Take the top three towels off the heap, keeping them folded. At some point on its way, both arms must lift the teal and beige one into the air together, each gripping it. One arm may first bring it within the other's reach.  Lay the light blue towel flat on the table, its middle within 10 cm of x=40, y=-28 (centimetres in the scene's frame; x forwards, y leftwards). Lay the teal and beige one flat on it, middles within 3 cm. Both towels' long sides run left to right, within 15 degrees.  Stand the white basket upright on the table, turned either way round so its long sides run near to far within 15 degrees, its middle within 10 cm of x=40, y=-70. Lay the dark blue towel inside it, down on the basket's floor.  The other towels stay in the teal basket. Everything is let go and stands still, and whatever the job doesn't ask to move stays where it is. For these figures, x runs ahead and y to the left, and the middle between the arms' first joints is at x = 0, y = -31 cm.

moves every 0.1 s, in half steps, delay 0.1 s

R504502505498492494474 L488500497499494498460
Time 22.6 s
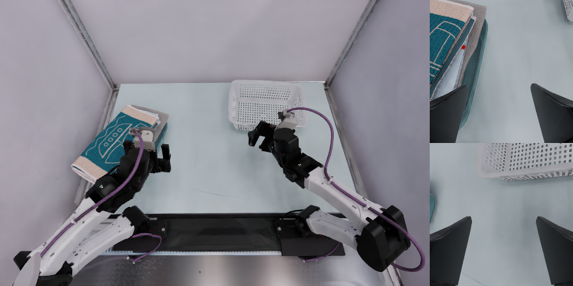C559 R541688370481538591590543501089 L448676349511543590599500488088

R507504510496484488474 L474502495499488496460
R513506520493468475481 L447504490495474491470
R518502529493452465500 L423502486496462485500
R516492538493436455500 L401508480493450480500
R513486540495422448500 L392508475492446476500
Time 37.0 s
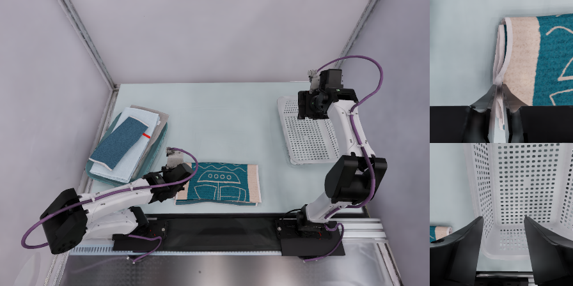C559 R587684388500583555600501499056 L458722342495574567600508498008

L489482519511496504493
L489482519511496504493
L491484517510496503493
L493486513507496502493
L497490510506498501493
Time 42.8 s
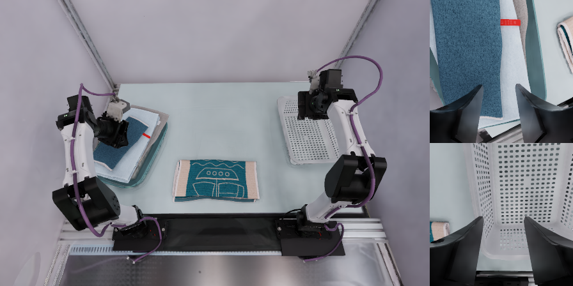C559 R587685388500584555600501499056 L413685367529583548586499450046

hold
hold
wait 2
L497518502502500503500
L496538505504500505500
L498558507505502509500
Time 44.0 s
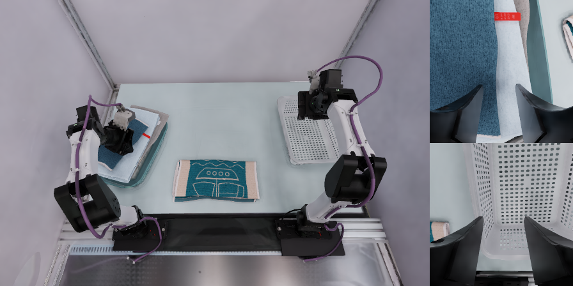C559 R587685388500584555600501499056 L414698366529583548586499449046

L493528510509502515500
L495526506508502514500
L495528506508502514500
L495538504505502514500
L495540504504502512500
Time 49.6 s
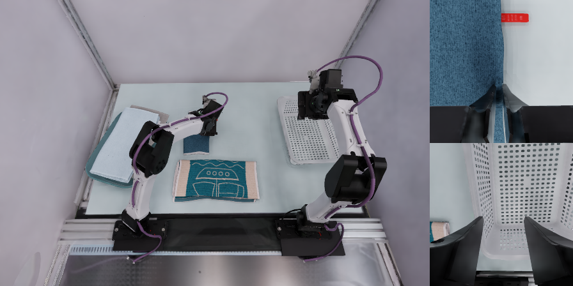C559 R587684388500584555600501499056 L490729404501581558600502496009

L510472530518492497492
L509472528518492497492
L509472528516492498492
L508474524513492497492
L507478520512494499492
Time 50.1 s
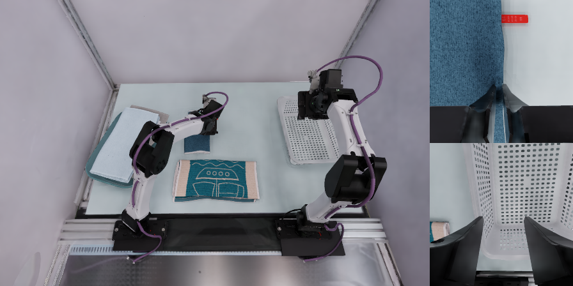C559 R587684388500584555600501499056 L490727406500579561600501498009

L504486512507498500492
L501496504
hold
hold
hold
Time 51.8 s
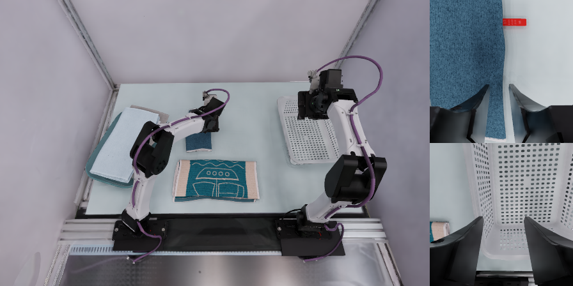C559 R587684388500584555600501499056 L491723408498577564600501501028

L420374443498472497500
L389394419496462498500
L367422403490454500500
R481502502 L351452398486450501500
R461504505501500502500 L349460396484448502500
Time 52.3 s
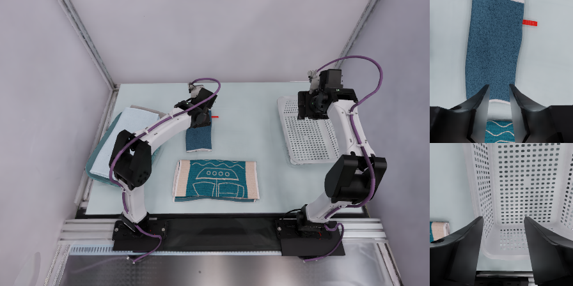C559 R587684388500584555600501499056 L479701398492576565599497515028

R421508508501502504500 L353462394484448502500
R386514512500502507500 L356458391487448503500
R357520517500504507500 L356462391488446501518
R345526521500508507500 L355472387490446503518
R341532526500512507500 L355482387492444503513
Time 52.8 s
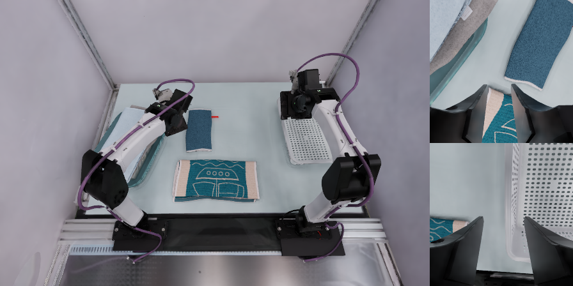C559 R564686388494584554600505504056 L452690381474578556588496547045

R340532532500514507500 L356490386494444505500
R346534536503516508490 L359498386498442507500
R347540537503516508490 L362504389500442507500
R350556538505516506493 L365510390503442508500
R351566539505516506500 L367512393503442508500
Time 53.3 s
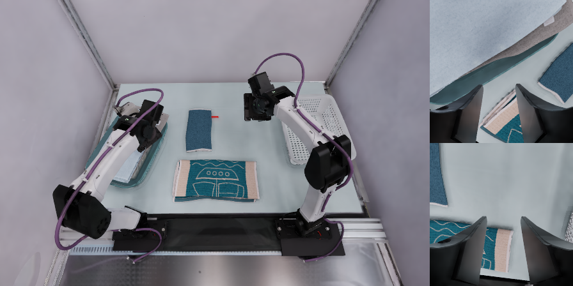C559 R533692392490584553599509505047 L429687365459577549570493571046

R357576540505516506500 L372512396505442506500
R362580543505514506500 L376514398503444508500
R378576541505514506500 L390516406503450508500
R391570539506512505500 L402516412500456507500
R413558532505512504500 L422516429499466506500
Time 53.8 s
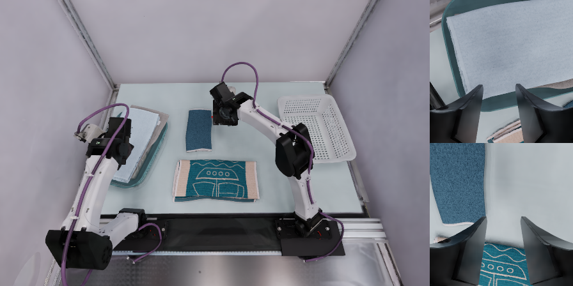C559 R502709398488584553599513502047 L403687346440572536538486591046

R430546527507510502500 L436514443498474504500
R453532521506510501500 L457514460495484504500
R472524516504508499500 L471514472494490502500
R487516513503508498500 L487516483493496500500
R499514508502506496500 L493516485493498500500
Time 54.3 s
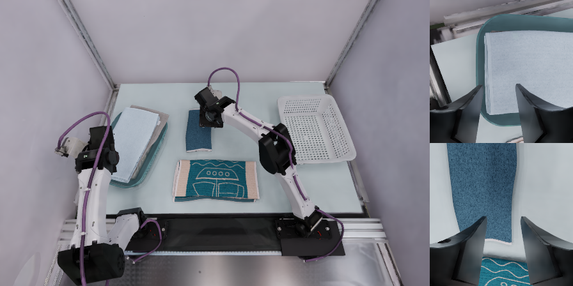C559 R491714401486583554599516501047 L395687340434569530526484595046

R505514504502506496500 L497516487492500499500
R507518500501504494500 L497516487492500499500
R507518500501504494500 L497516487492500499500
R507518500501504494500 L497516487493500498500
R507518500501504494500 L499514488494500499500
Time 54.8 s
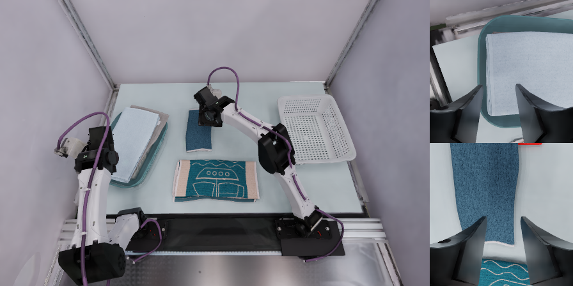C559 R490713402487582556599516499047 L394688339434570528526486596046

R506518498499502496500 L500510493
R503516498 L503504498
R502514496
R502510499
R500506500
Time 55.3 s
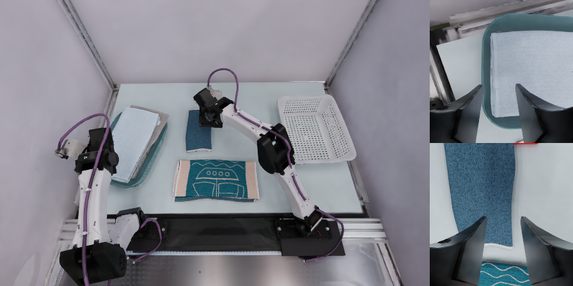C559 R491715402489582556599515498047 L394689338434570527526487596046

R498500501
hold
hold
R498494501
R498494501
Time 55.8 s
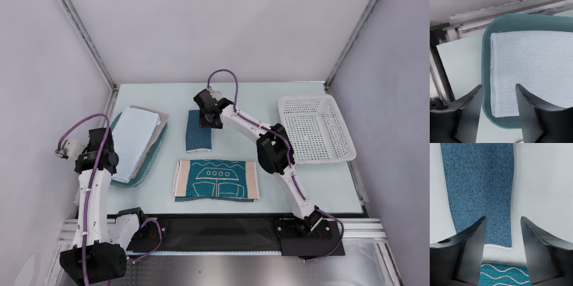C559 R491716401489583555599514498047 L394689338434570527526487596046

R498494501
R498494501
R498494501
R498494501
R498494501
R498494501
R498494501
R498494501
R500508510500502500500 L495522496
R502524519 L494546495
R504546525 L492564496
R506562521499504498500 L490560503
R506562521 L490546513507500502500
R508548517 L491526517510500503500
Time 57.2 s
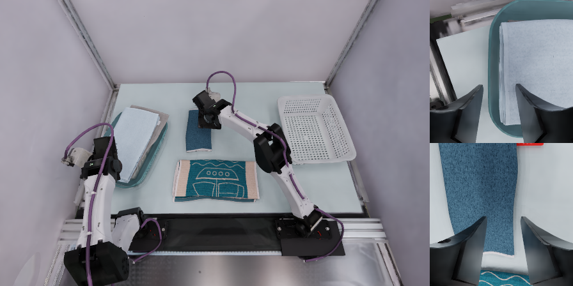C559 R489721404489582556599514498047 L394701335435572524525490596046

R511550514 L491516517510500503500
R515554509499506498500 L491510517508500504500
R515558506498506497500 L493512513507500502500
R517560502496506495500 L493518510
R515556503498506497500 L493520508
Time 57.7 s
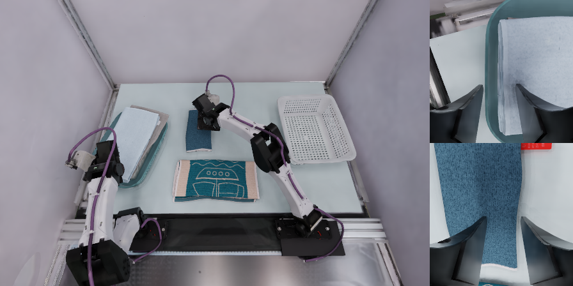C559 R488726405488582556599516498047 L393704336435571527526488596046

R516554501498506497500 L495520506
R516554501498506497500 L496518505
R513550500498506497500 L496516505
R514548499498506497500 L496518505
R515552496496506495500 L498520504
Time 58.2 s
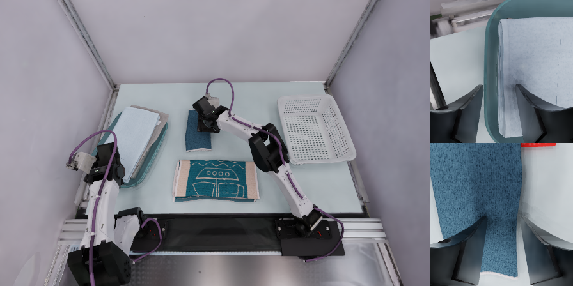C559 R488729406488581557599517497047 L393705337434569529526485595046

R517554492495504494460 L498522501497500500460
R515556491494504492460 L498522501496500498460
R519560485493504490465 L500524493492500499467
R524572476487502487485 L505530486486500495492
R524572476486502488491 L506528488488502494492
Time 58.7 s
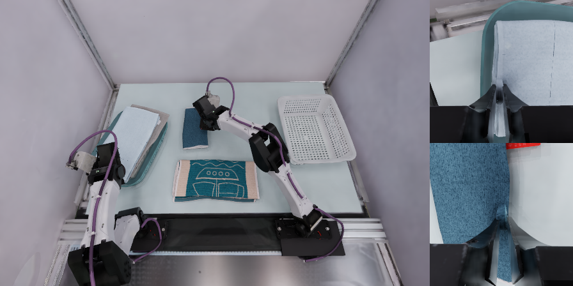C559 R487728408487578561598520496010 L392705339432567531525482595009

R524568476486500488492 L505526486488502494492
R524562476487500487492 L505524486489502496492
R523560477489500489492 L506524488489502496492
R524556479489502489492 L506522488489500496492
R523554477487502490492 L506524488489500496492
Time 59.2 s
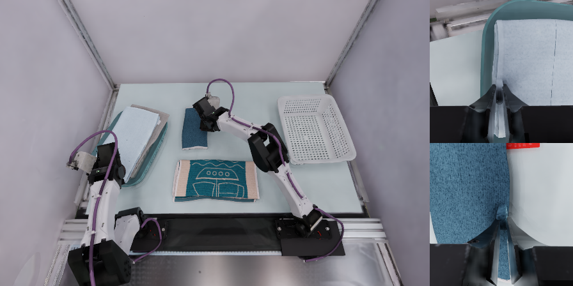C559 R487730408488578561598519495009 L392706339433567531526482595009

R523554477487500490492 L505526486489500496492
R523554477487500490492 L505528486489500496492
R500500500500500500492 L500500500500500500492
hold
R502500499
R504498499
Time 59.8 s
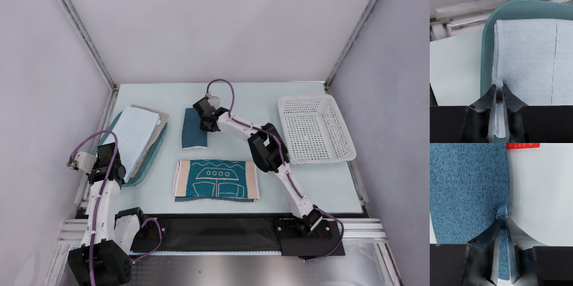C559 R487730408487578561598519495009 L392706339433567531526482595009

R504496499
R503494498
R503494498
R505492496
R505492496
R505492496
R505492496
R505492496
R505492496
R505492496
R505492496
R505492496
R505492496
R527474489494500495493 L504472499496500495492
R548456483489502489493 L508444497494502492492
R547412479492502493493 L510402507501504492492
R542364475496502495493 L510372520511504491492
R547314476504502499493 L509344531522504493492
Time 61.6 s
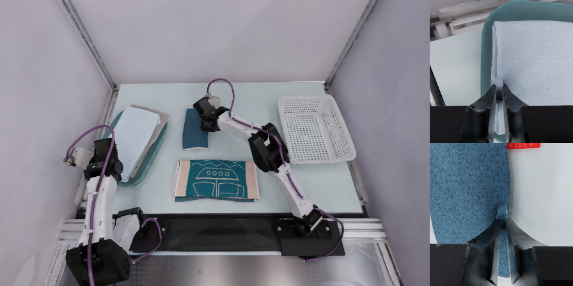C559 R489729406490581558598516495009 L393699339435570530527484595009

R542268485515502509493 L510330535527504492492
R563244490521500514493 L516330538529504488492
R587240488524500514493 L523334540529506488492
R625270479521498511493 L537342545531510484492
R651308470516494508493 L549348551532516483492
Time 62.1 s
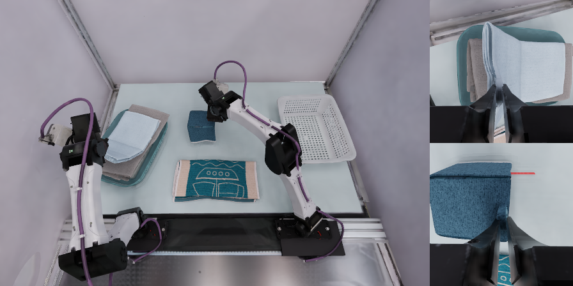C559 R501696402490578562598518494009 L395665348441566546529465589009

R664350457508492504493 L566358560535522480492
R664370454506488501493 L578368566537526479492
R659380454506486501493 L589378570540530477492
R655384449504482499493 L593380572542530475492
R659392451504482499493 L602382573542532475492
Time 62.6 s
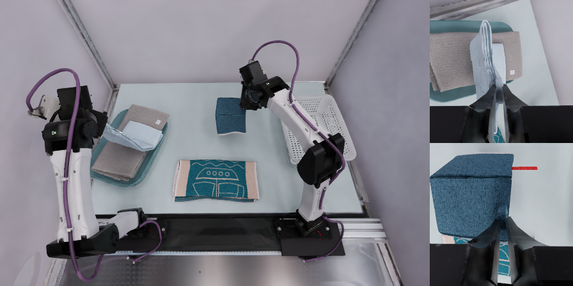C559 R534676397490578562598517493009 L409643361458561567538446575009

R664402454505482496493 L610382574542534475492
R669420461506482495493 L622392573539538475492
R666432466507482492493 L631400571536540475492
R657452475508480491493 L642410567533542477492
R652464481511480489493 L650414566533544477492
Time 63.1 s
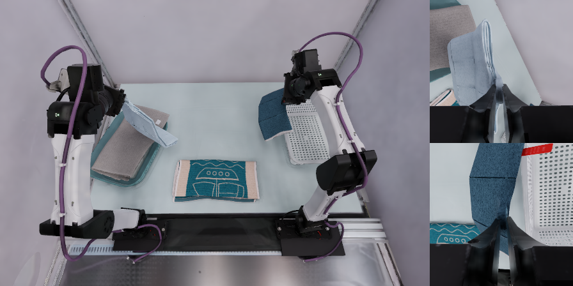C559 R570668394494580559599513492009 L431630374483555582548432556009

R625494485513480487493 L656426559530544480492
R599522487515480486493 L658436555525544480492
R554552491516480488493 L662442549524544482492
R528560506523480490493 L663444548521544481492
R517560519527484489493 L664446545521544479492
